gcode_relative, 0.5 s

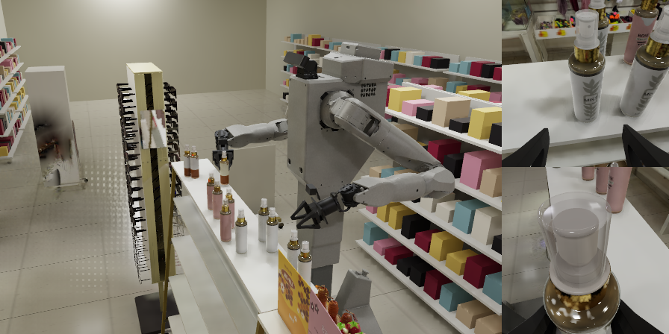R 399 -222 87, 19 88 -43, 97 -22 -2, 40. L 331 433 106, 91 -12 -39, -13 -99 0, 60. Camera 959 1704 822, -32 -88 -34, -94 34 0

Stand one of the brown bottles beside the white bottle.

T1 G91 G1 X12.6 Y108.7 Z10.2 A0.0 B-0.1 C0.0 S29.9
T2 G91 G1 X0.0 Y0.0 Z0.0 A0.0 B0.0 C0.0 S60.3
